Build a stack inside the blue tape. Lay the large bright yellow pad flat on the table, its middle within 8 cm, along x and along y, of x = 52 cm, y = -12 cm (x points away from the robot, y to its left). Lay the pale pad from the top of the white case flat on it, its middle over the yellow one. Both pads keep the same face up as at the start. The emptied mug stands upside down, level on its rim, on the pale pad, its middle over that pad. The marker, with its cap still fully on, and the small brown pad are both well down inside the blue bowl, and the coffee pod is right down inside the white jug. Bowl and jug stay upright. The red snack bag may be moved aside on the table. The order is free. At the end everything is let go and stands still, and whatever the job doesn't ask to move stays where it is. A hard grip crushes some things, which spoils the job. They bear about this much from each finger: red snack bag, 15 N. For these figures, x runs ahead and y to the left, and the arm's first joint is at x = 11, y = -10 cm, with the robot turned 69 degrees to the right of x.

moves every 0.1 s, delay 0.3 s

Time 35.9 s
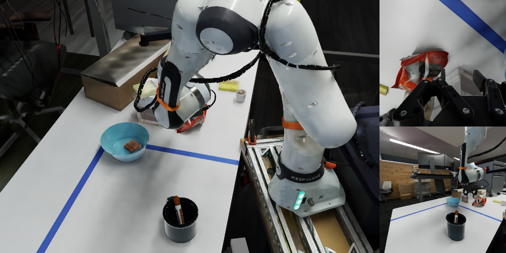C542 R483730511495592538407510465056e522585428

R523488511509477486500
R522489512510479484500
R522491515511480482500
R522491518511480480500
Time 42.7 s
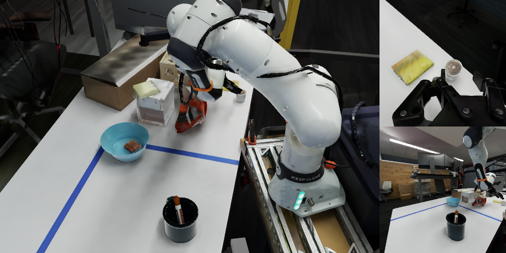C542 R548734564564565540553500415056e508610454

R507512509
R507513509
R507514510
R507515510
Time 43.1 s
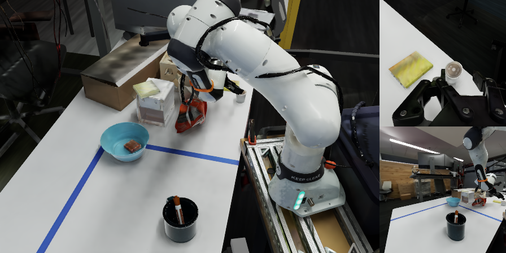C542 R550735565565564540553499415056e508612455

R505513509
R505513509
R505514510
R505515510
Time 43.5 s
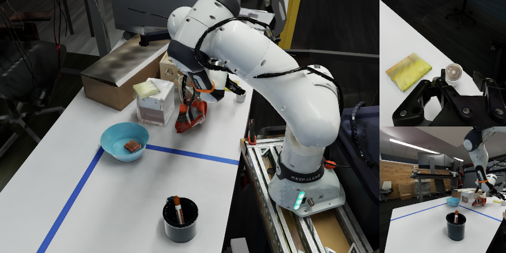C542 R552736565566564539552498415056e508613457

R506516511
R507516511
R507516511
R505515510
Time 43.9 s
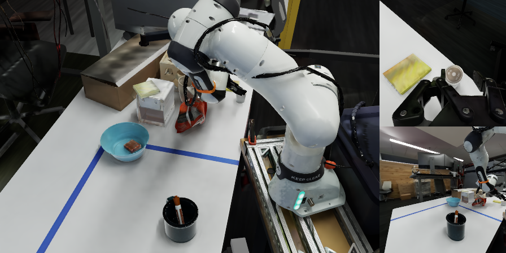C542 R554738566567564539552498414056e508615458

R502513508
R500511507
R500510506
R500509506
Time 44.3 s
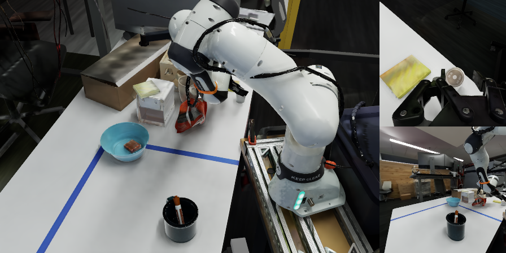C542 R556739568567564539552498414056e508616460

R500509506
R501508505
R502506504
R501503503
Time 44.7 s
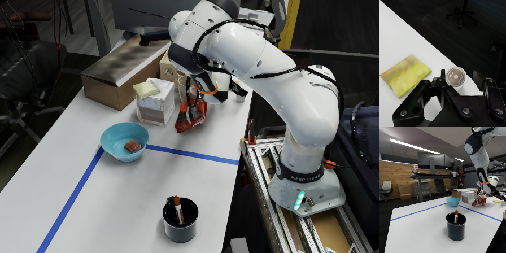C542 R555740568566564539552499415056e508617460

R500500502
R499498501
R500497501
R500497500
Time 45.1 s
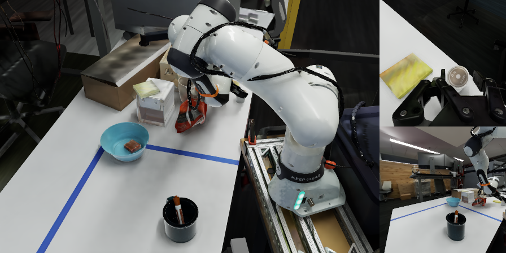C542 R556743569565564540553500415056e507620461

R501497499
R500498499
R500499498
R500499498
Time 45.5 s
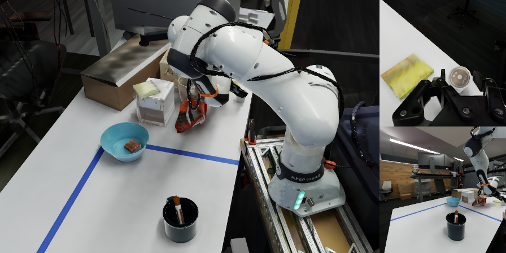C542 R556742570565564541553500415056e507620461

R500499498
R500499498499501500460
R500499498499501500460
R500499498499501500460
R500499498499501500460
R500499498499501500464
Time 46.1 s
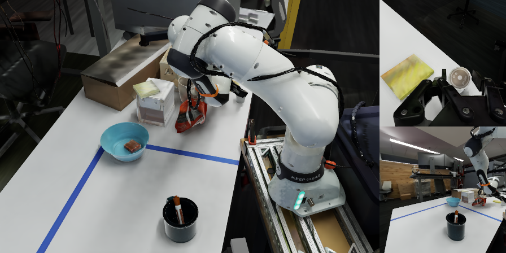C542 R556742570565564541553500415048e507620461

R500499498499501500464
R500499498499501500464
R500499498
R500500498
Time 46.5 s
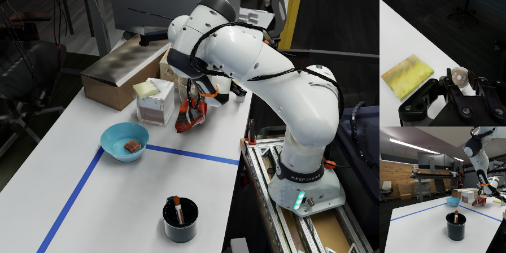C542 R556742570565564541553500415036e507620461

R500501498
R500502498
R491492493
R482481488
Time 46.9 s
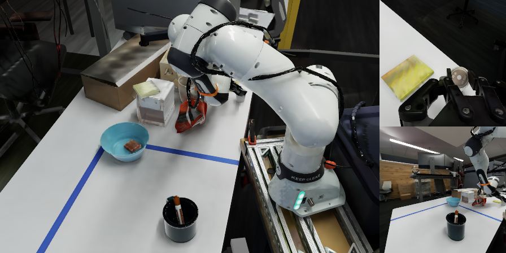C542 R556742570566564540552500415036e507620461

R472474484502497502490
R466470480504494503490
R464470478509489505490
R464472478512486506490
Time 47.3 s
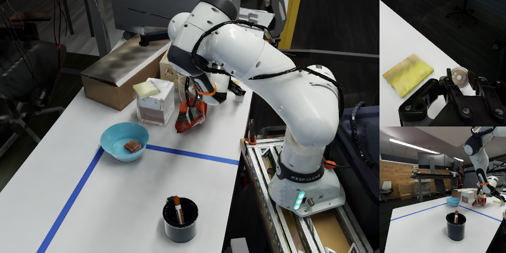C542 R553740568565565540552500414036e507618459

R463475480514482508490
R464475482514481509490
R465473486513480509490
R465471490513479508490
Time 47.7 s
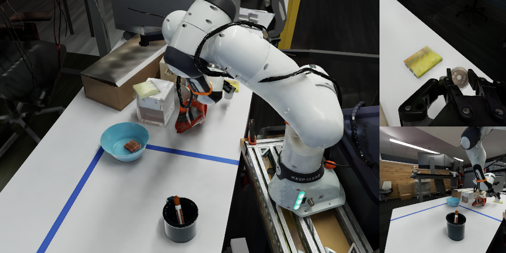C542 R541733563557565550559509420036e505612448

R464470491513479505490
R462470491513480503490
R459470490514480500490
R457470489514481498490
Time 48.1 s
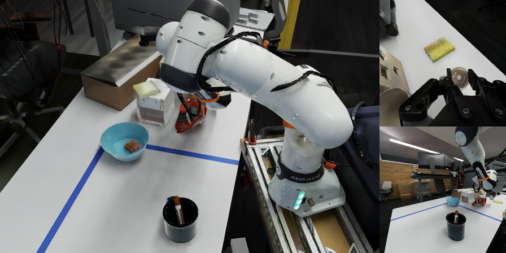C542 R530727558541565564571522433036e502613433

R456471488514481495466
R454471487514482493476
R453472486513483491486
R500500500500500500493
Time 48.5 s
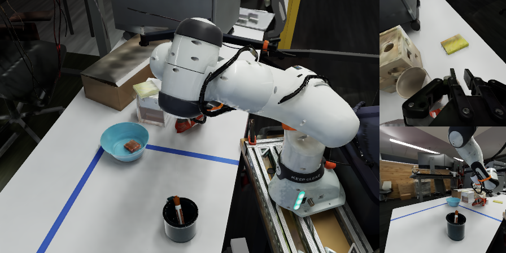C542 R519722552529560575581526448019e500618418

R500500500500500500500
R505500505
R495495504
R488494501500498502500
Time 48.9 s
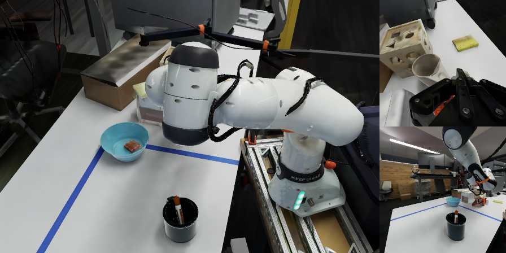C542 R512720547525554580588523457000e500625406

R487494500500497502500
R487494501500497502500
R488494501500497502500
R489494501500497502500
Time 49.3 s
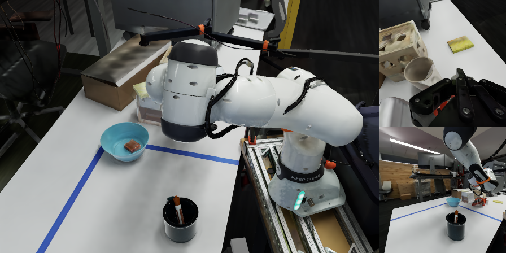C542 R515721548527554579586522455000e499624408

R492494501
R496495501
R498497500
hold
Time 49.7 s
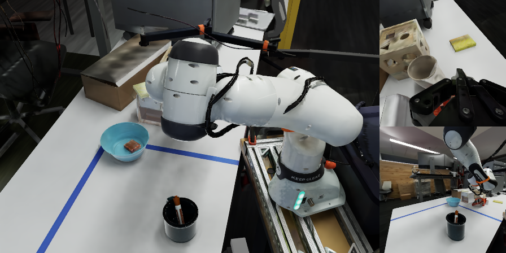C542 R512720548526555580587523456000e499624408

hold
hold
R502500499
R502500499
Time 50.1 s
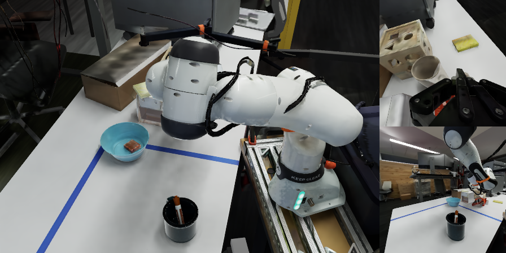C542 R511719549524555580587524457000e499623409

R502500500
hold
hold
hold
hold
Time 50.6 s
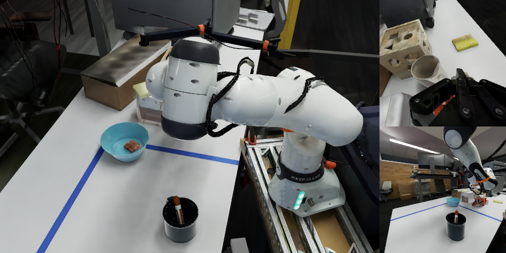C542 R512719548524555580587524457000e499623408

R500500501501500499540
R500500501501500499540
R500500501501500499540
R501500501501500499540
R501500501501500499540
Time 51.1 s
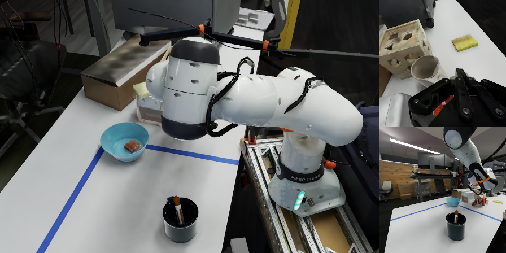C542 R512719548524555580587524457008e499623408

R501500501501500499535
R501500501500500500525
R500500501500501500516
R500500500500501500506
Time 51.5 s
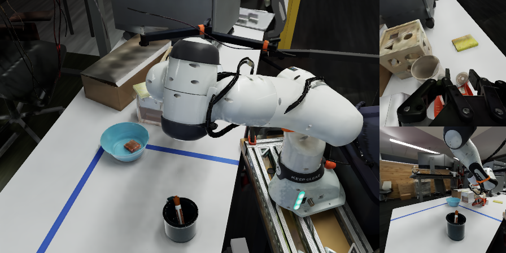C542 R512719548524555580587524457046e499623408

hold
hold
hold
hold
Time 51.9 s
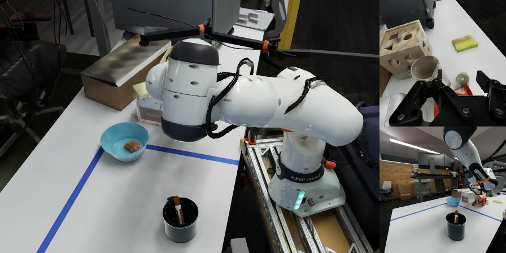C542 R512719548524555580587524457067e499624408

hold
hold
hold
hold
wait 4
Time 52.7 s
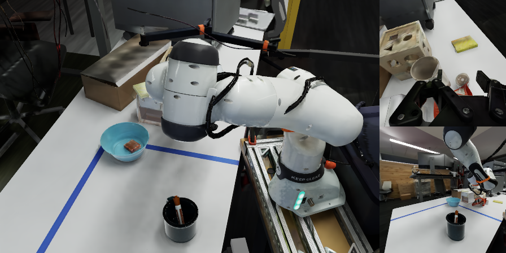C542 R512719549525554580587524457067e499624408

R509494490498501498500
R519486480498503496500
R518486480497502496500
R517479474496502496500
R517473472495501495500
R517467469494501494500
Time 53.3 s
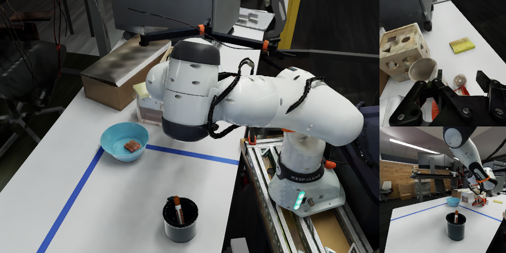C542 R514718547527553580587522455067e500622406

R518466465493501494500
R518467463492501495500
R518469463492501495500
R518469464491501496500
